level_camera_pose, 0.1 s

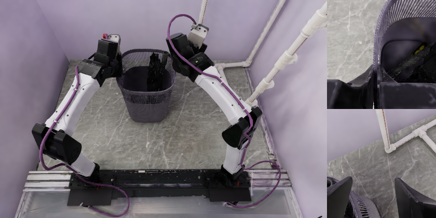R 120 592 632, 31 33 89, 91 18 -38, 64. L -177 657 586, 3 62 78, 100 -6 0, 5. Camera 943, 3 86 51, 100 -3 0
R530648408531533589591518462064 L456664396503562578600494500005

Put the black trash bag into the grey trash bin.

R530646408527532591591522465065 L449657396501561579600492504000
